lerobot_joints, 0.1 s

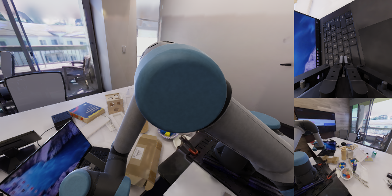R joints -130 -34 102 -177 -124 109, 498 -424 53, -16 -59 -79, -47 75 -46, 1. Camera 516 -1 651, -58 -66 -47, -76 65 3
{"j1.pos": -130.1, "j2.pos": -33.5, "j3.pos": 102.4, "j4.pos": -176.6, "j5.pos": -123.9, "j6.pos": 108.9, "grip.pos": 1}

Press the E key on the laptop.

{"j1.pos": -130.1, "j2.pos": -33.2, "j3.pos": 102.2, "j4.pos": -176.7, "j5.pos": -123.9, "j6.pos": 108.9, "grip.pos": 0}
